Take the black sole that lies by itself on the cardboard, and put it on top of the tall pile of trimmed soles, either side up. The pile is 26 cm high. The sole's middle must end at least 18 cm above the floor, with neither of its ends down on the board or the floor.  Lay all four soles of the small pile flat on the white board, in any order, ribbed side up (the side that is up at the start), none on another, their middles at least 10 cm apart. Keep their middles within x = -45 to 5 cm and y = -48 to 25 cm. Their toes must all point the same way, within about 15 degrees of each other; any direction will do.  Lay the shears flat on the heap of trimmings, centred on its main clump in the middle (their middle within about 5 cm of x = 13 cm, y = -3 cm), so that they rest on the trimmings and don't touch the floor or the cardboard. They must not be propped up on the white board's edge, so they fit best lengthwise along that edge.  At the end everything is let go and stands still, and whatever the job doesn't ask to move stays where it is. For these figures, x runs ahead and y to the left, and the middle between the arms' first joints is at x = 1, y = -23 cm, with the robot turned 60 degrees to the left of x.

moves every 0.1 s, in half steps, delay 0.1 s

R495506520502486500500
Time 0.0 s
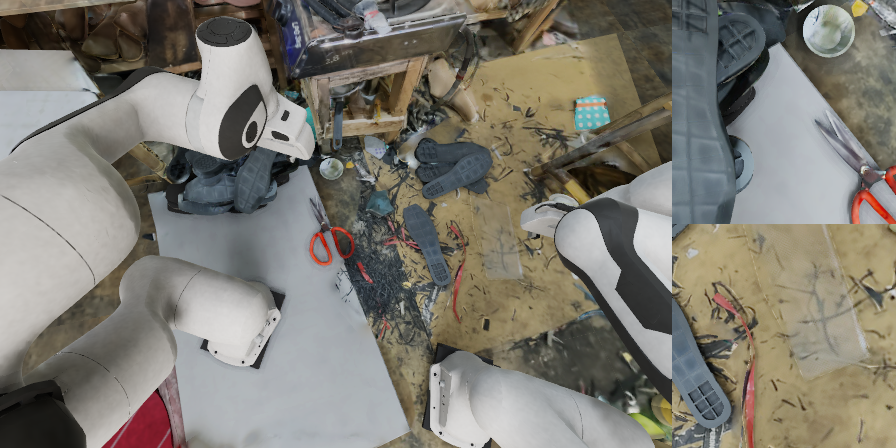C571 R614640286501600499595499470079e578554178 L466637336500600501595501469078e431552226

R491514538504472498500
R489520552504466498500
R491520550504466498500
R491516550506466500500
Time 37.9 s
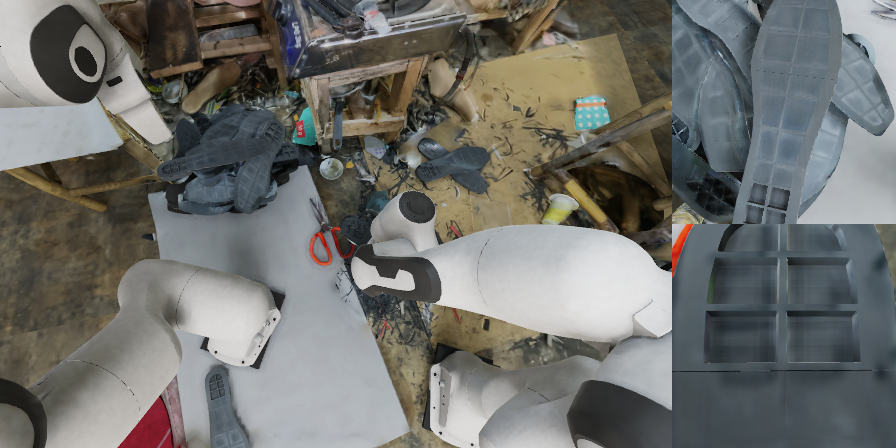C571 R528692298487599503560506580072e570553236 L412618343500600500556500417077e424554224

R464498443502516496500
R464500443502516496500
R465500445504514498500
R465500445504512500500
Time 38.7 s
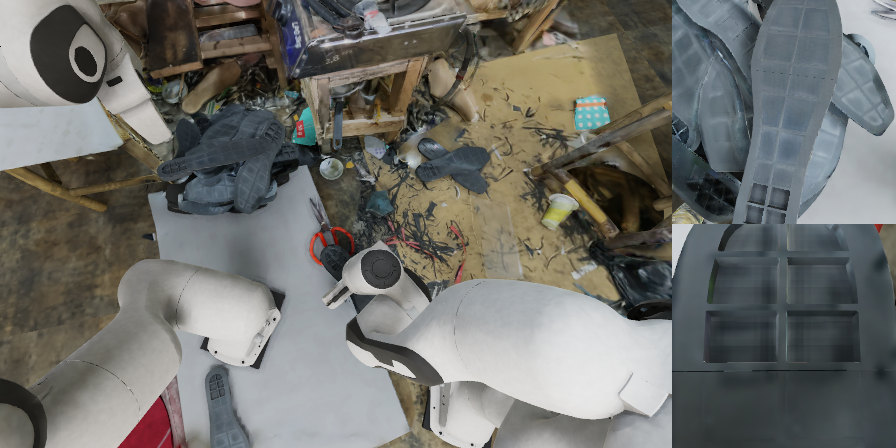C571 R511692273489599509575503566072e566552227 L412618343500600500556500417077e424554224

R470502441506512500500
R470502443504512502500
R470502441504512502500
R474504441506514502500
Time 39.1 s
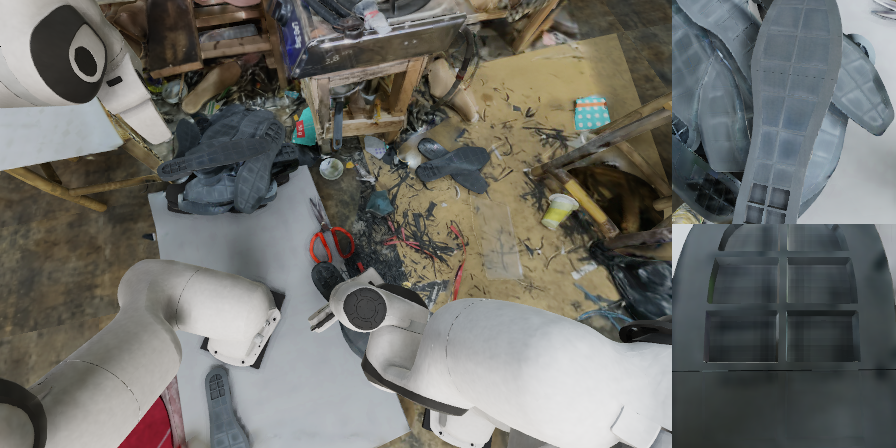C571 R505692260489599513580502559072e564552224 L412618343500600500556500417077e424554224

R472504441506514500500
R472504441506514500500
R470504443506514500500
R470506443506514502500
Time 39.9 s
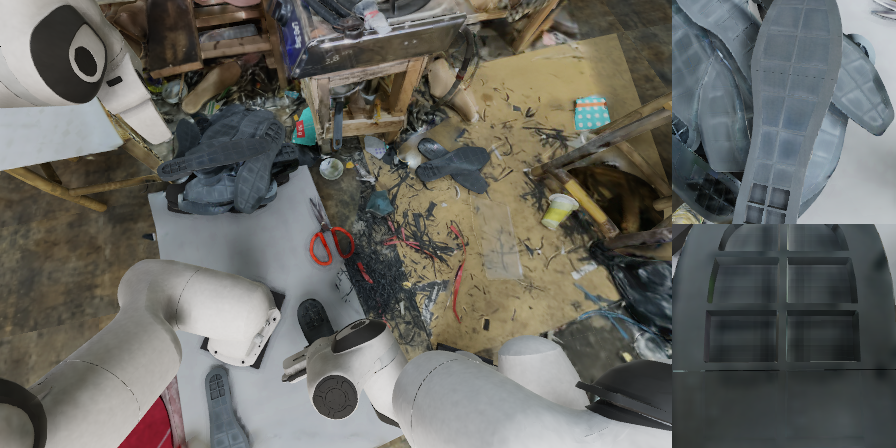C571 R493694233490597522591500542072e557553214 L412618343500600500556500417077e424554224

R467516445506510500500
R465520445
R479516471
R481518477
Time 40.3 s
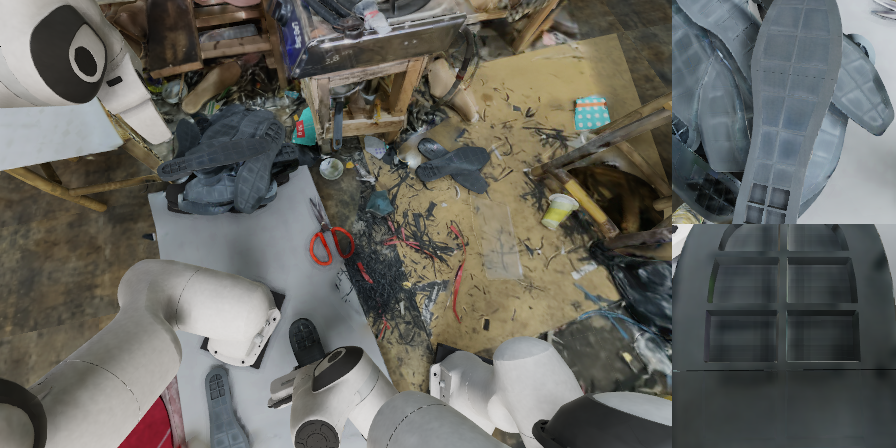C571 R487698222491596525593499537072e552555208 L412618343500600500556500417077e424554224

R481520479
R479524471
R485526480e469522461
R490522492e477518461
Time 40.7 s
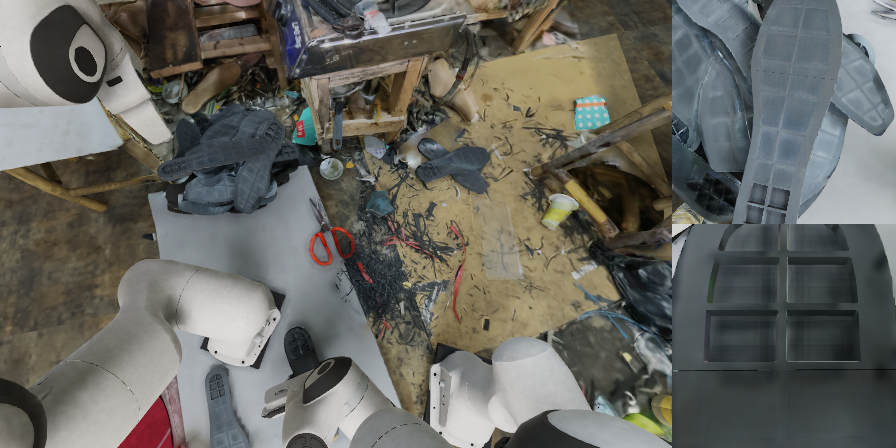C571 R483702216491596525593499537072e546559203 L412618343500600500556500417077e424554224

R492520494
R496512498
R496508504
R498510504
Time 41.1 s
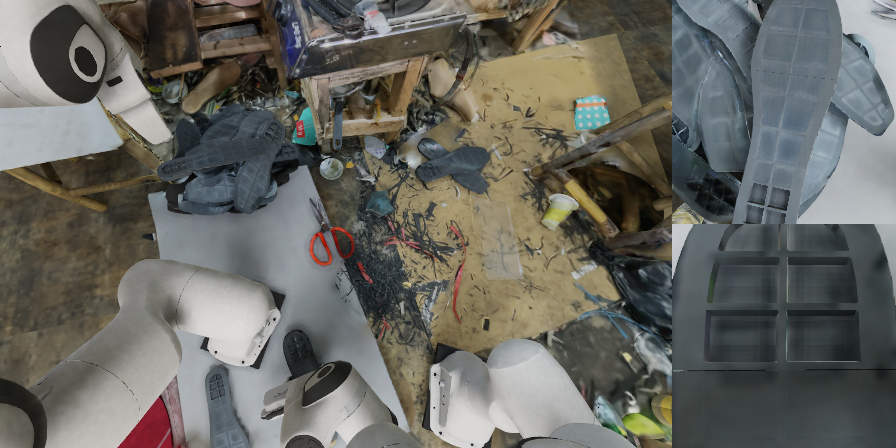C571 R483705215491596525593499537072e543562198 L412618343500600500556500417077e424554224

R498514502e487514474
R498514502e487514470
R498514500
R500512502
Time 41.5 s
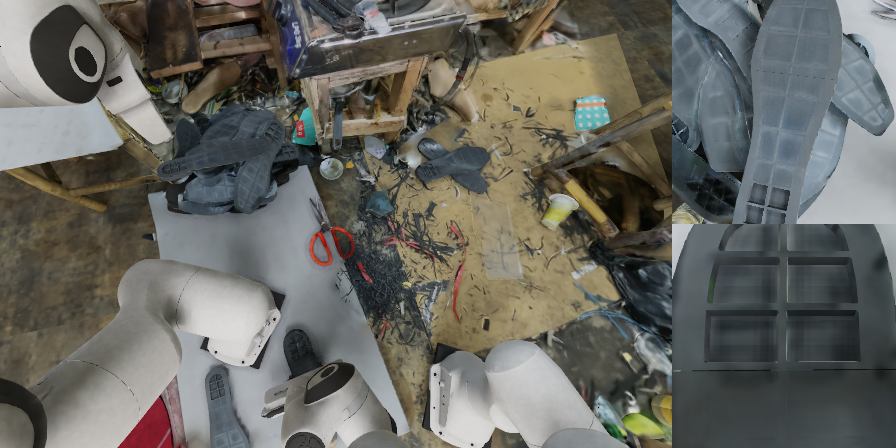C571 R483708215491596525593499537072e541563195 L412618343500600500556500417077e424554224

R498506506500500502514
R498502504500500502508
R498500502500500500507
hold
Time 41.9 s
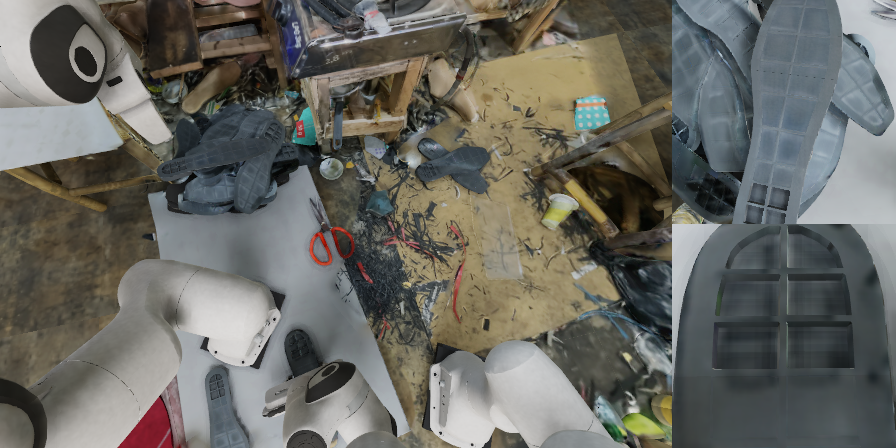C571 R482709215490596525593500537078e540564194 L412618343500600500556500417077e424554224

hold
hold
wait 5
R500470504
R500442506
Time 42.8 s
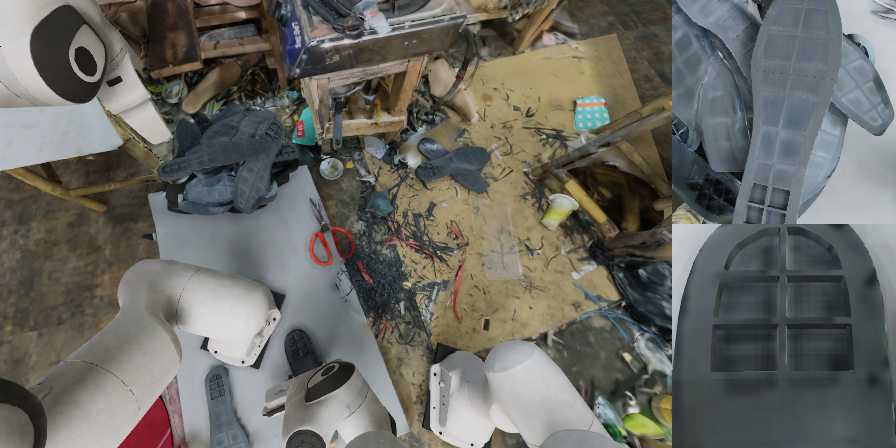C571 R482708215491596525593499537078e543562197 L412618343500600500556500417077e424554224

R509428540
R516442570498500498500
R518470585
R512484572
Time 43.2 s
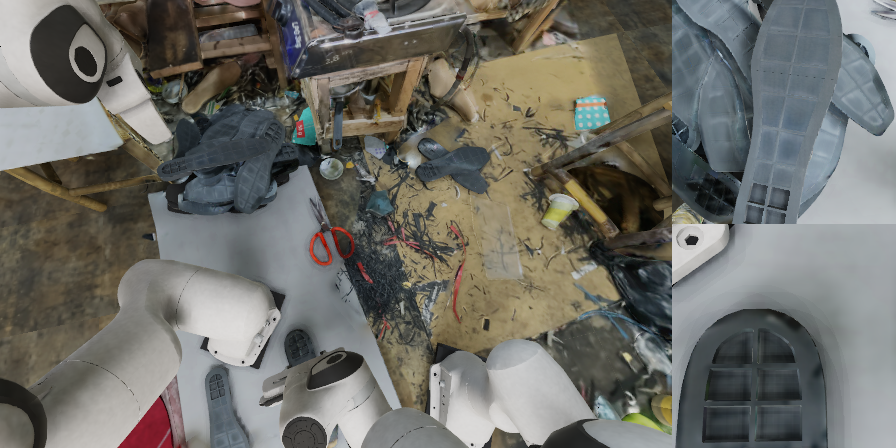C571 R484695228491597524593499536078e551556205 L412618343500600500556500417077e424554224

R511494554498498500500
R510496558
R512496568496500500500
R512496564
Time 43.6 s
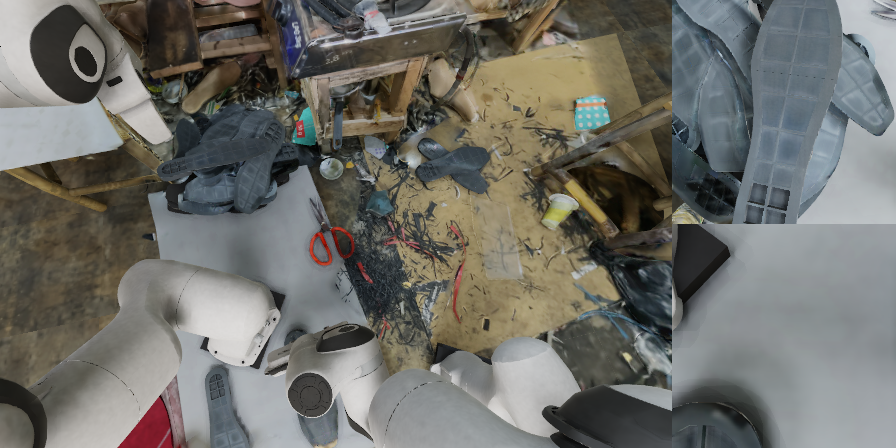C571 R486694242492597523593499537078e553555211 L412618343500600500556500417077e424554224

R510498560
R508498560498500500500
R508498562
R508500566496498500494
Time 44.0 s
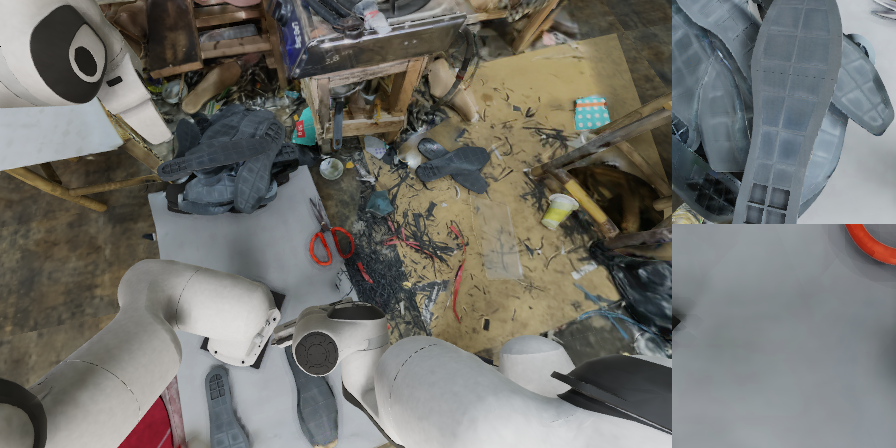C571 R488693253492597522593499537078e553555216 L412618343500600500556500417077e424554224

R508502564496498500494
R508502562496500500494
R506500562492500498500
R506500562486498494500
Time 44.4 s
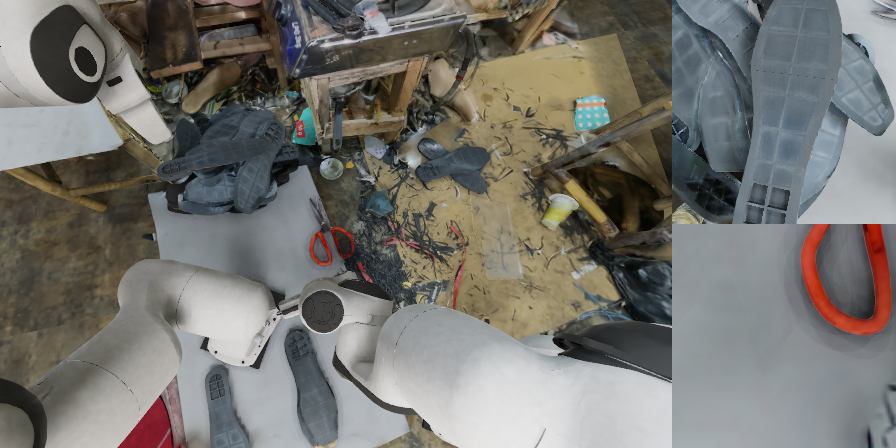C571 R491693267492598519593500537066e553556223 L412618343500600500556500417077e424554224

R508498566486498494500
R506502564484500494500
R506508558482500494500
R504508562482498494500
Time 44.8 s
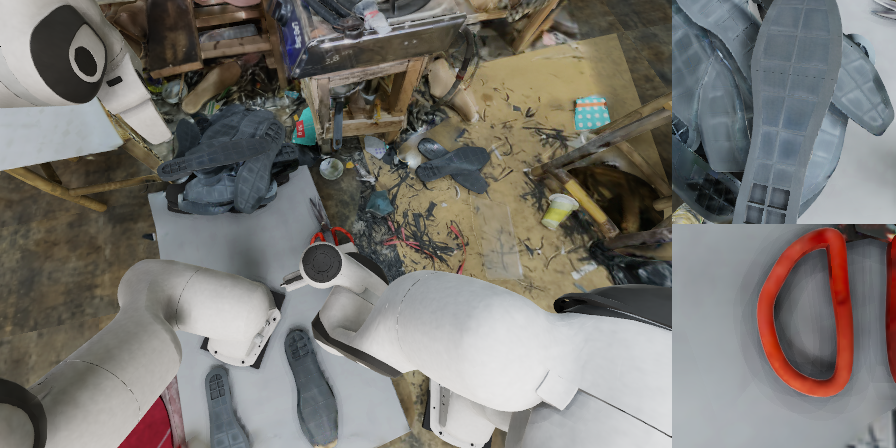C571 R493693281497600509593499538065e554557230 L412618343500600500556500417077e424554224

R506512564488498496500
R507518552494500498500
R505520546496500498500
R503516538
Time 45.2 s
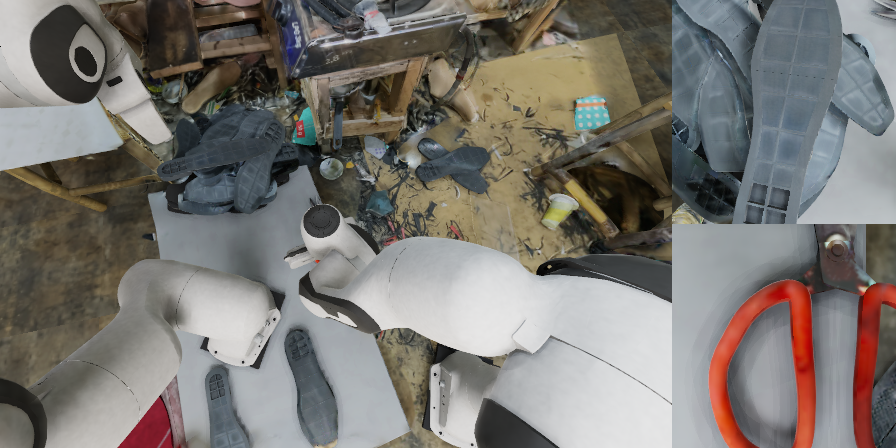C571 R495696294500600501592499538065e552561238 L412618343500600500556500417077e424554224

R501512530
R501514522
R504514516
R500510516
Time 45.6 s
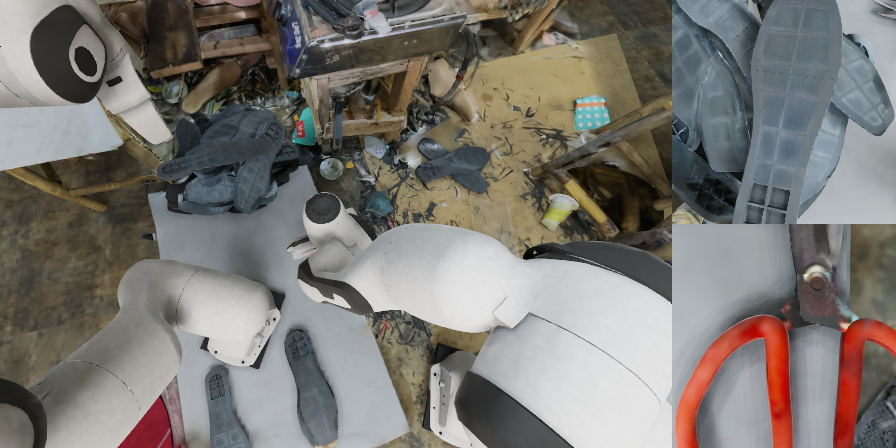C571 R496698299501600500592499538065e550563241 L412618343500600500556500417077e424554224

R502508514
R500510514
R502510514
R502510514
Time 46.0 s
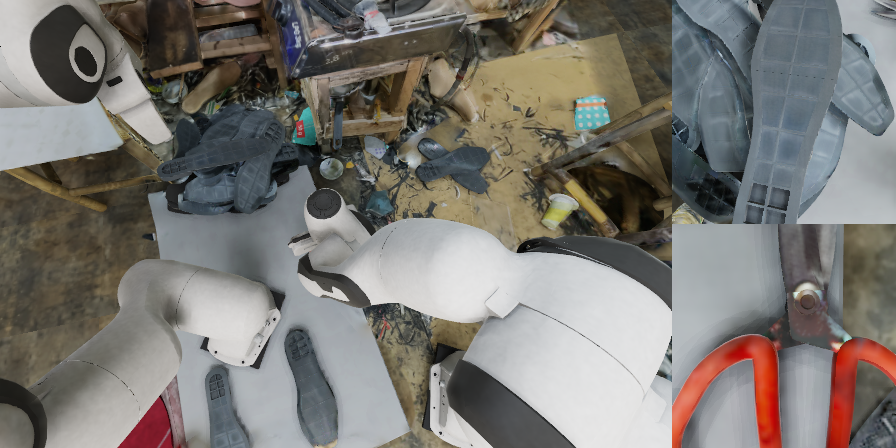C571 R496699302501600500592499538065e550564243 L412618343500600500556500417077e424554224

R500506508
R498504504
hold
hold
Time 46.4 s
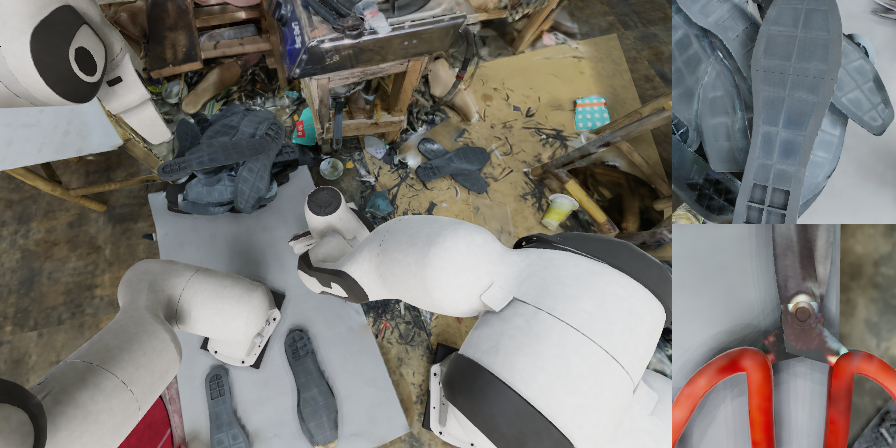C571 R496700303501600500592500538065e549565244 L412618343500600500556500417077e424554224

hold
hold
hold
hold
hold
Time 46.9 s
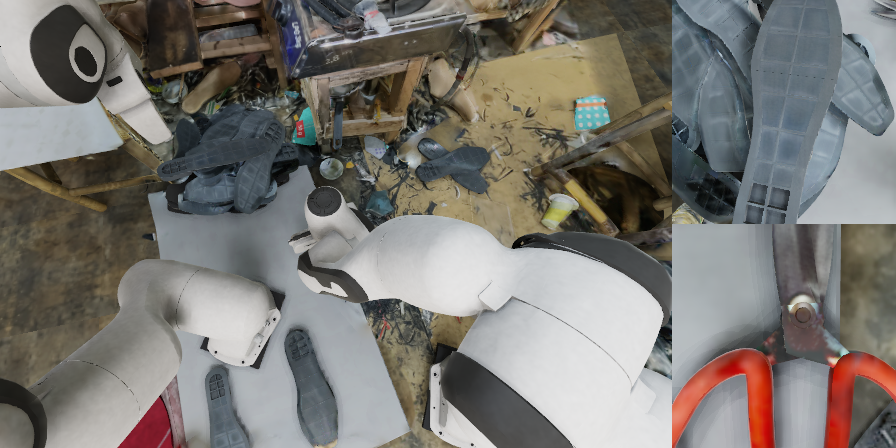C571 R496700303501600500592500538065e548566245 L412618343500600500556500417077e424554224

hold
R508522502500506500500
R512542502500510500500
R512548502500506500500
R502538502
R498520500
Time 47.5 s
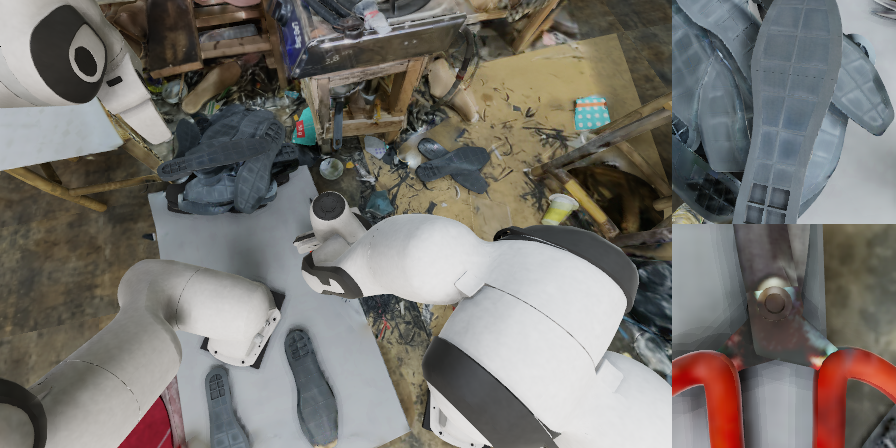C571 R498708304501600500594499534065e546569247 L412618343500600500556500417077e424554224

R498518500
R500516500
R498516500
R498510500
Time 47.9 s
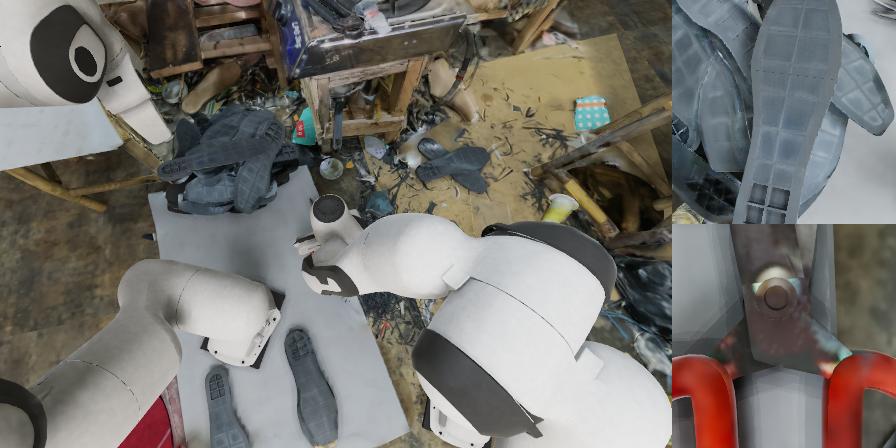C571 R498712304501600500594499534065e544572249 L412618343500600500556500417077e424554224

hold
R500498500500500502494
R500498498500500502494
R500498498500500500489
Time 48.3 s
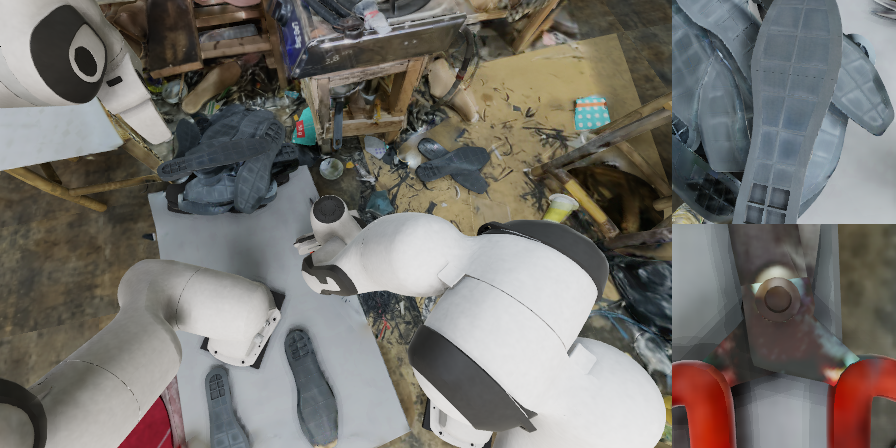C571 R498713304500600500594500534058e544572250 L412618343500600500556500417077e424554224

R500498498500500500489
R500498498500500500489
R500500498500500500489
R500500500500500500489
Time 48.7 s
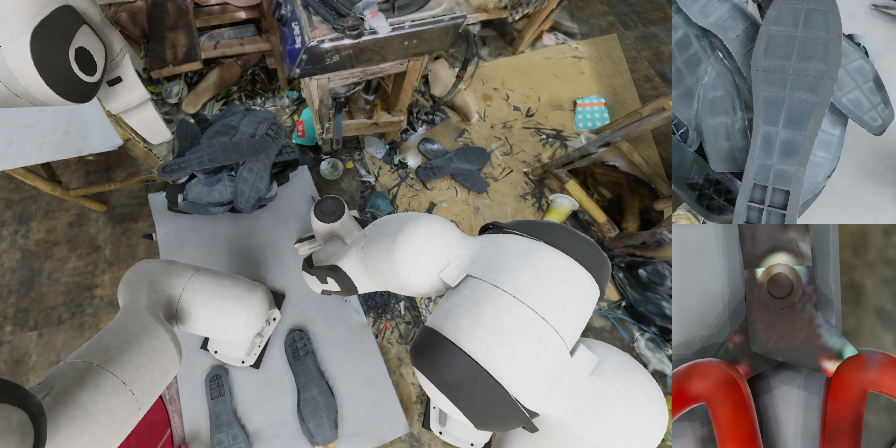C571 R498712303500600500594500534036e544572250 L412618343500600500556500417077e424554224

R500500502500500500489
R500498502500500500494
R500500502500500500494
R502474500500500500494
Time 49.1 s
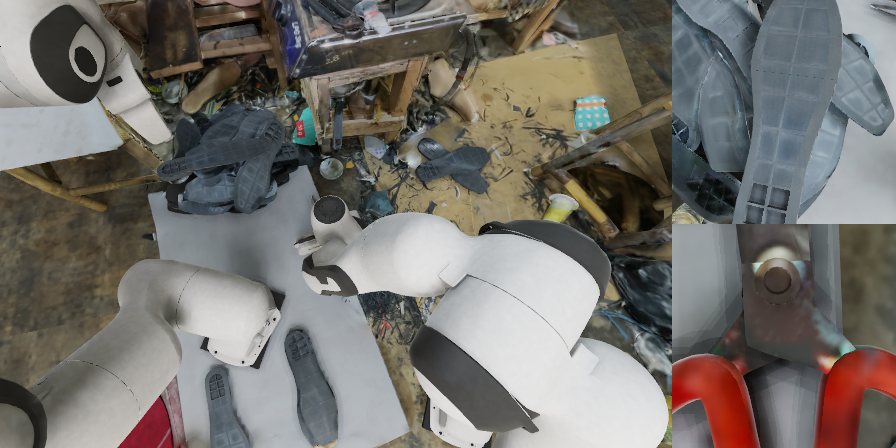C571 R498712304500600500594500534036e545571249 L412618343500600500556500417077e424554224

R504448498500500500504
R524436489
R541446479
R541474481
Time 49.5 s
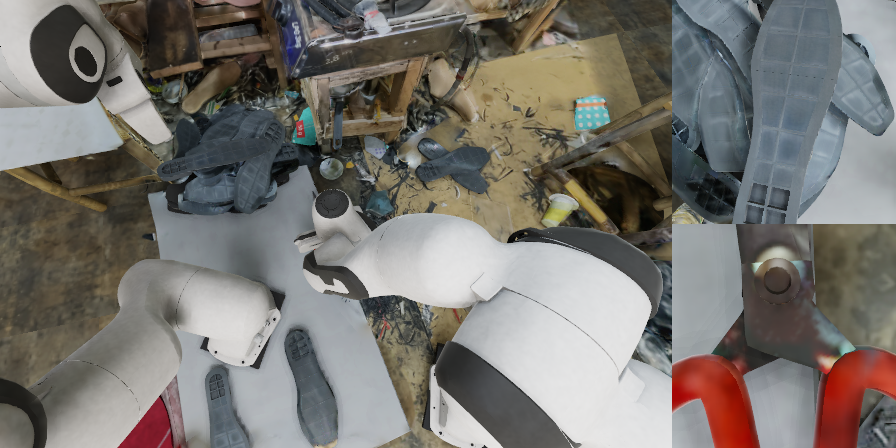C571 R500703303500600500594500534036e549566245 L412618343500600500556500417077e424554224

R524488489
R512494494
R512494494
R514490494
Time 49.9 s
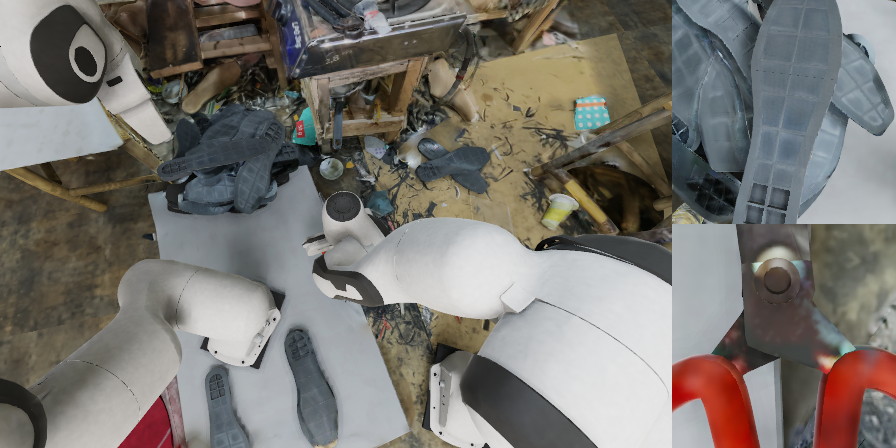C571 R505700300500600500594500534036e553563243 L412618343500600500556500417077e424554224

R514492494
R514494494
R510494496
R506496498
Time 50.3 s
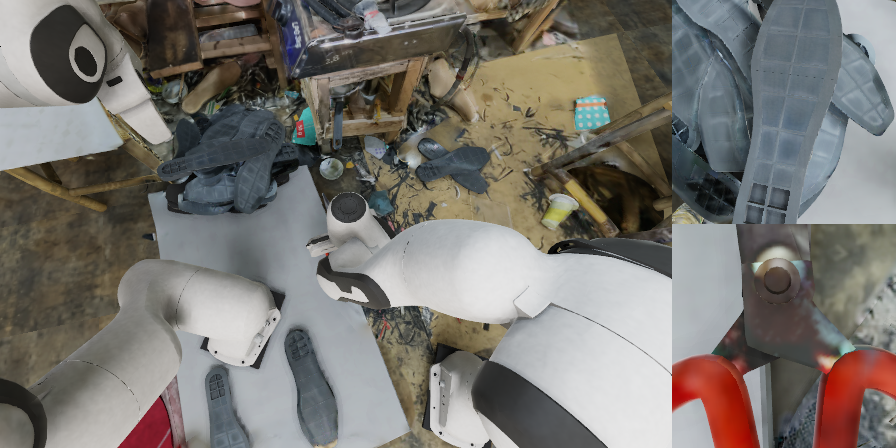C571 R508699299500600500594500534036e555561242 L412618343500600500556500417077e424554224

hold
hold
hold
R521500479
R543502459500504500500
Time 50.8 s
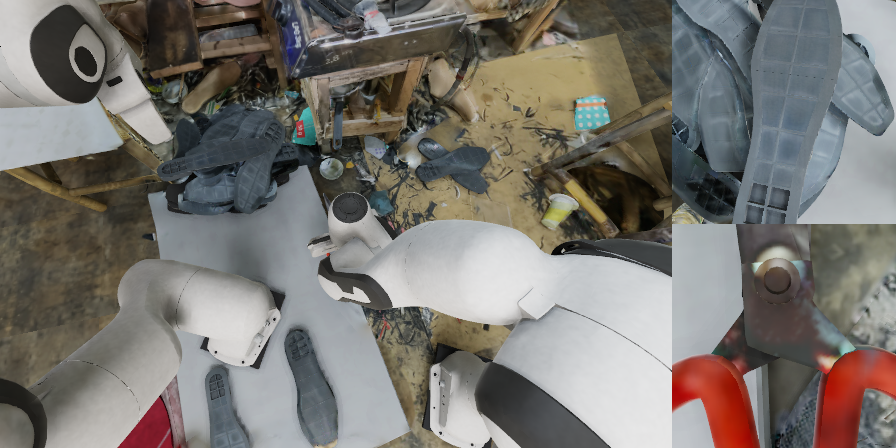C571 R509699299500600500594500534036e556560241 L412618343500600500556500417077e424554224

R557500448
R553500451502504500500
R545500457500504500500
R547502455500506500500
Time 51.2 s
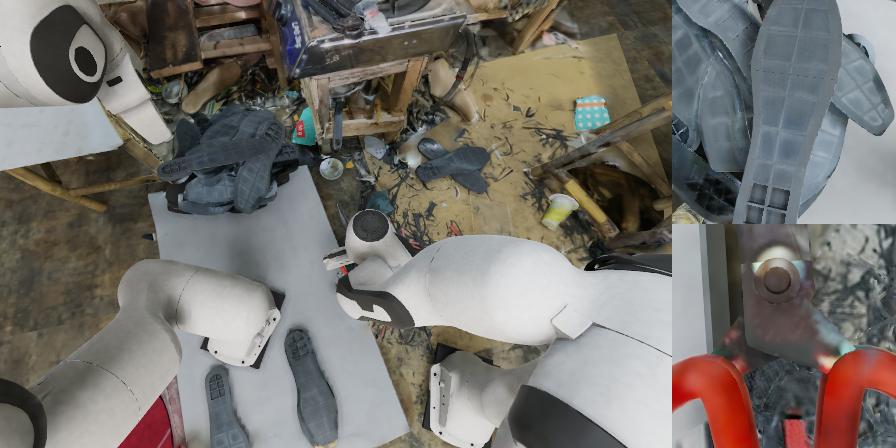C571 R519699289501600500595500531036e560557237 L412618343500600500556500417077e424554224

R551502453500506502500
R549504455502506502500
R545518457
R541532461
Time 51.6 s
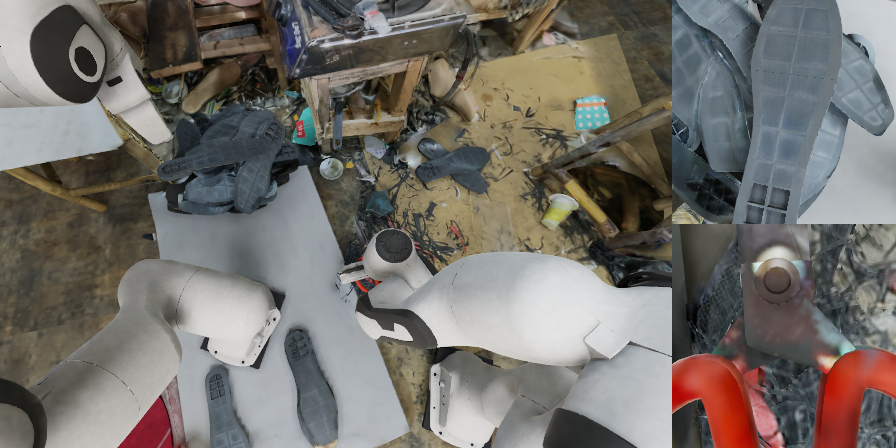C571 R529701280500600500596500527036e564554234 L412618343500600500556500417077e424554224

R535534467
R523536481
R510540488
R506544494
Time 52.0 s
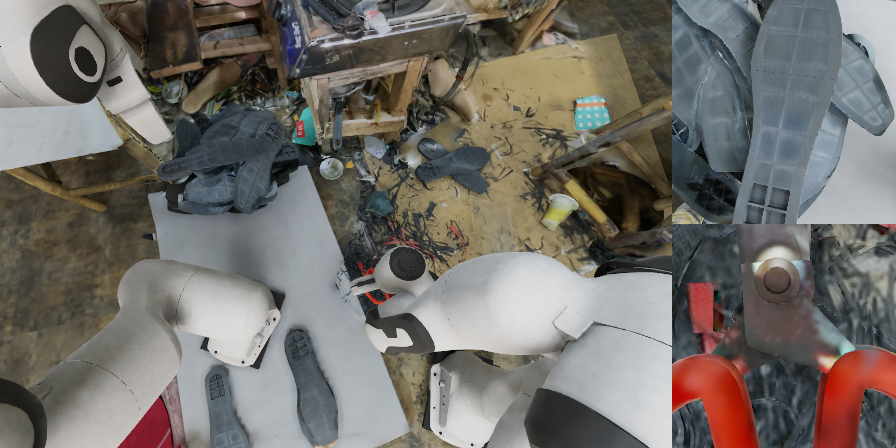C571 R536709273500600500596500527036e561558239 L412618343500600500556500417077e424554224

R504542498
R498522502
R498518502
R498520500
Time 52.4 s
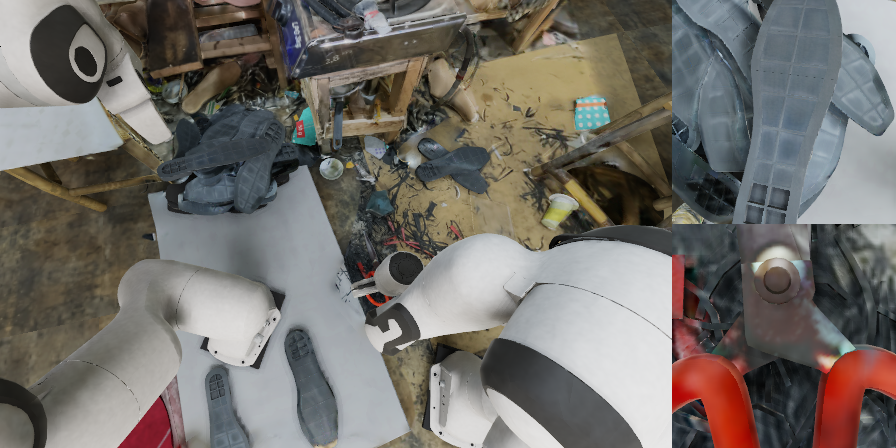C571 R537715273500600500596500527036e557562246 L412618343500600500556500417077e424554224

R500526500
R498516500
R498510502
R498510500
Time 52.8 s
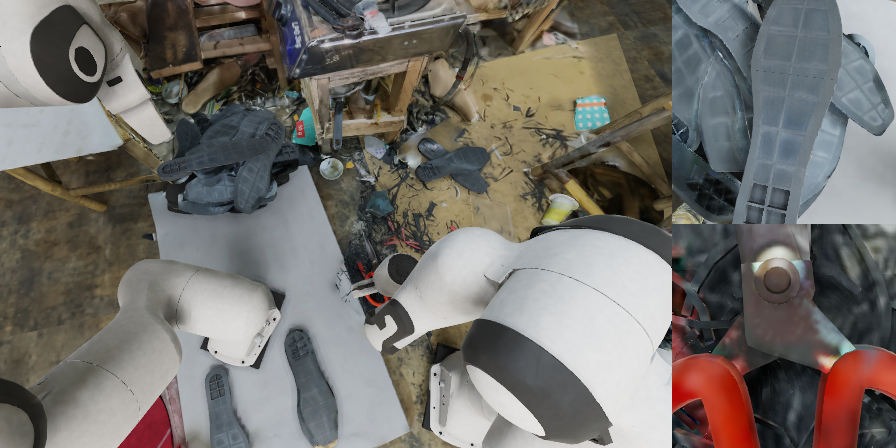C571 R537718273500600500596500527036e555566250 L412618343500600500556500417077e424554224

R500514500
R498514500
R498514500
R498512500
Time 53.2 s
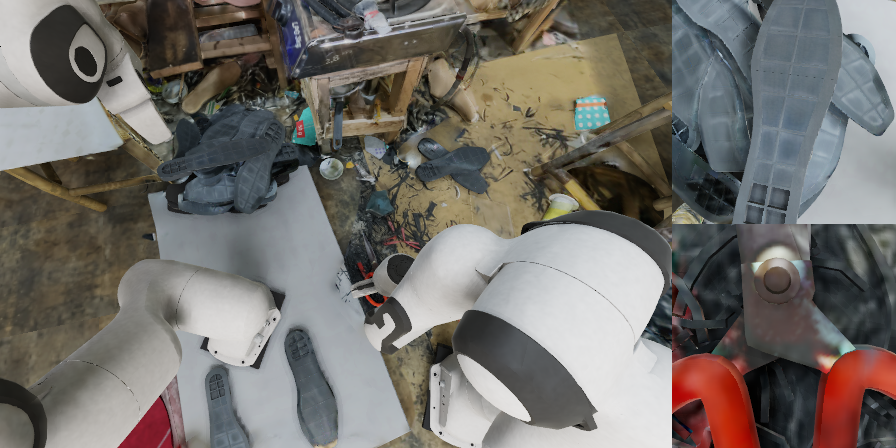C571 R537720273500600500596500527036e554567252 L412618343500600500556500417077e424554224

R500508500500502500520
R500502500500502500520
R498500500500500500514
hold
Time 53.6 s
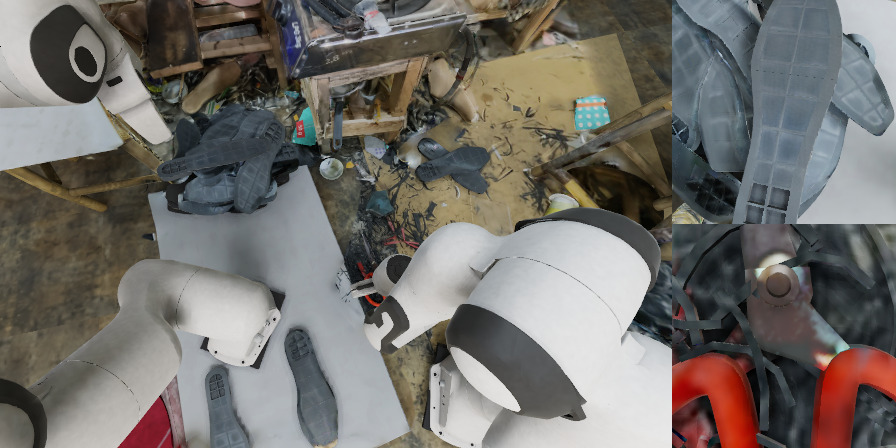C571 R537722273500600500596500527056e553569253 L412618343500600500556500417077e424554224

hold
hold
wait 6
R502468502
R504438504
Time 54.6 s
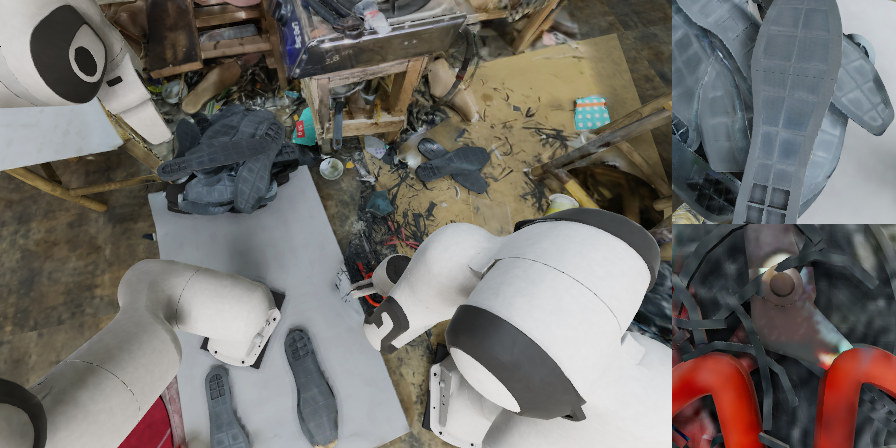C571 R536720273500600500596500527052e556565249 L412618343500600500556500417077e424554224

R512412516500486500526
R521414529500470498526
R531432541502468498513
R529444543502470498500
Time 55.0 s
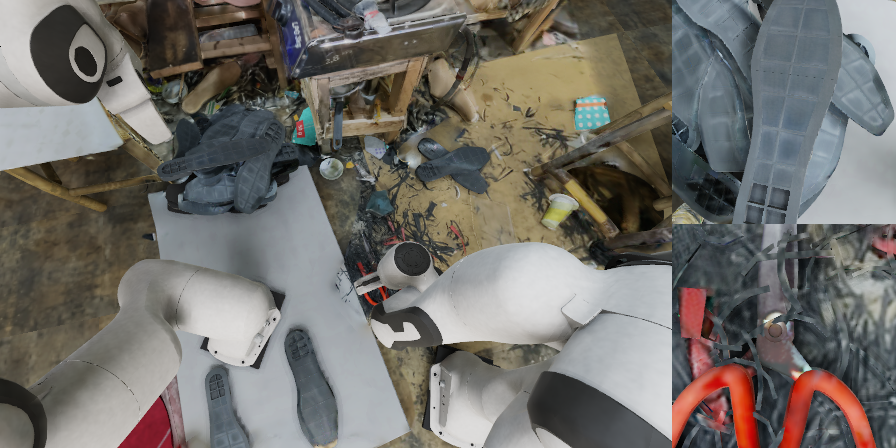C571 R539705278500600501592500540080e565556238 L412618343500600500556500417077e424554224

R529462545502470498500
R535470553502470498500
R538484561502468498500
R538492559502466498500
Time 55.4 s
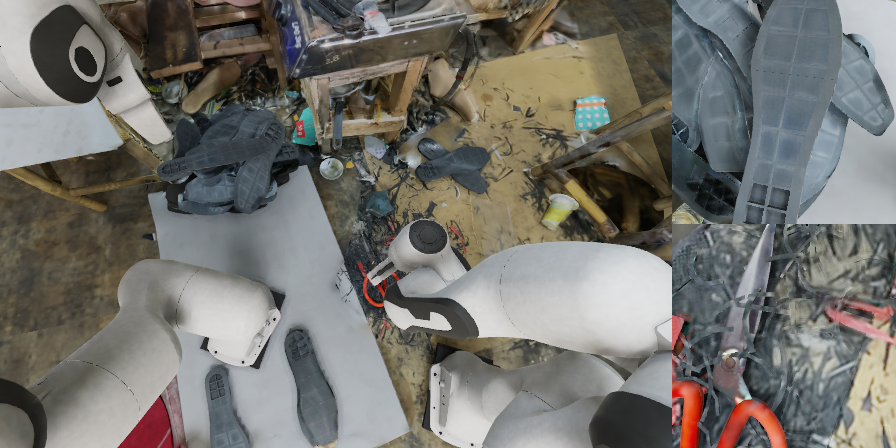C571 R545697288501600503580498560077e573552234 L412618343500600500556500417077e424554224

R534502561502468498500
R536508561502470498500
R536510563502472498500
R534510561502472500500
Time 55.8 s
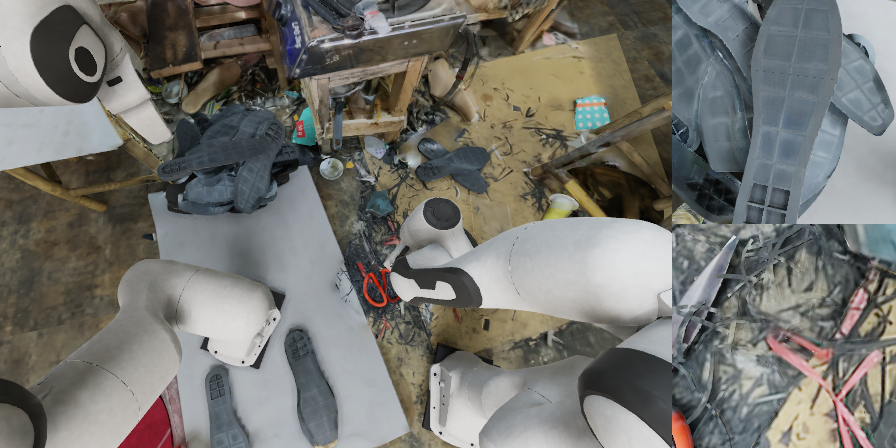C571 R553696301501600505564496577077e575553239 L412618343500600500556500417077e424554224

R532510561502472500500
R534510561502472500500
R534510561502472500500
R534510561502472500500
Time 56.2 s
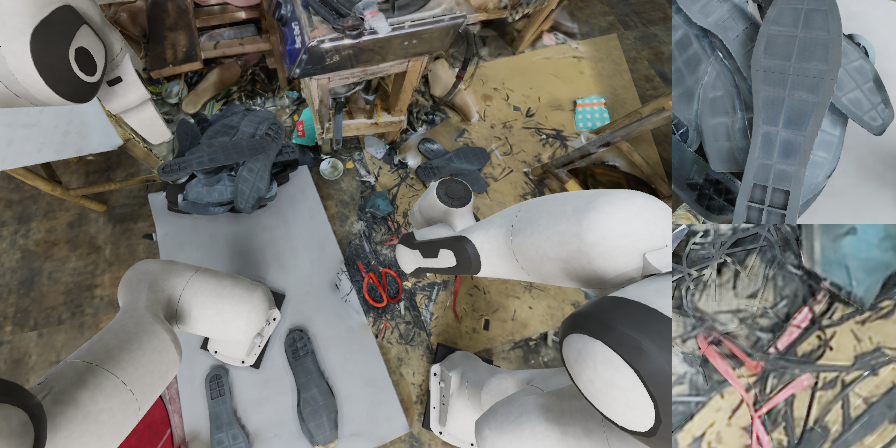C571 R561698315500600507543494590077e576557247 L412618343500600500556500417077e424554224

R534510561502472500500
R534510561502472498500
R534510561502472498500
R534510561502470500500
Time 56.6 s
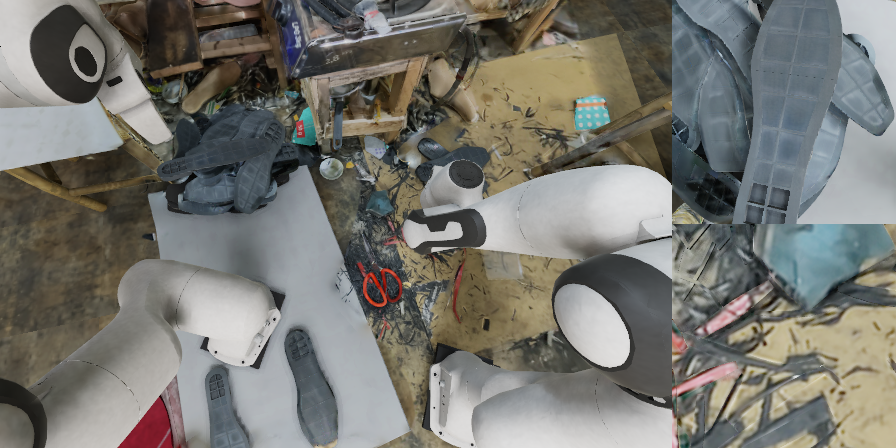C571 R568699326500600509526492596077e579560253 L412618343500600500556500417077e424554224

R534510561502470500500
R536510561502472500500
R532510561502472498500
R532512561500472500500
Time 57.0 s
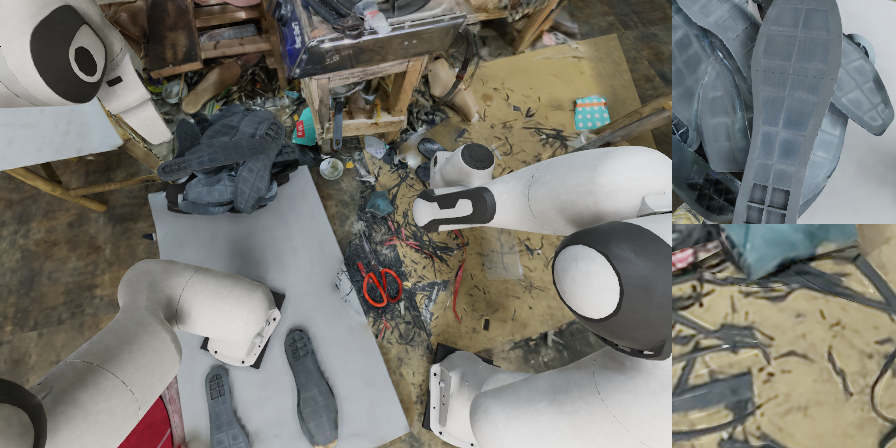C571 R575701338499599510504490599077e584564260 L412618343500600500556500417077e424554224

R534510561500472500500
R536510563502472500500
R534510563502472500500
R532512561502470500500
